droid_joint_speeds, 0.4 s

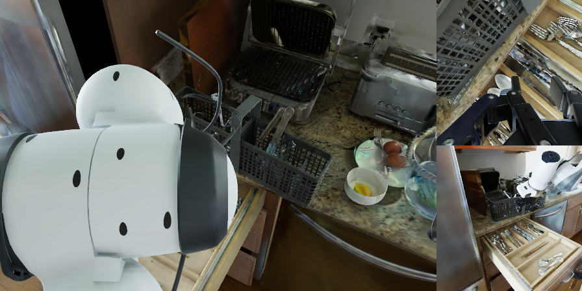R joints 14 2 3 -143 -72 156 -31, 517 130 89, 50 -25 -83, -82 -42 -38, 38. Camera -51 -112 866, 63 17 -75, 27 -96 0

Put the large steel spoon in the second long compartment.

[0.00, -0.12, 0.00, 0.07, 0.42, -0.06, 0.26, 0.56]
